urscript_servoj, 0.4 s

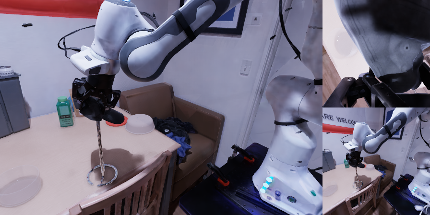R joints 74 11 -29 -122 -9 152 -99, 477 451 380, 38 15 -91, -43 -84 -32, 66. Camera -77 633 652, 68 -60 -42, -64 -77 6
servoj([1.2917, 0.1853, -0.5144, -2.1235, -0.1533, 2.6460, -1.7216])
rq_move(64)

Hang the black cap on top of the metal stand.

servoj([1.2789, 0.3245, -0.5019, -2.1724, -0.1325, 2.8334, -1.6750])
rq_move(177)
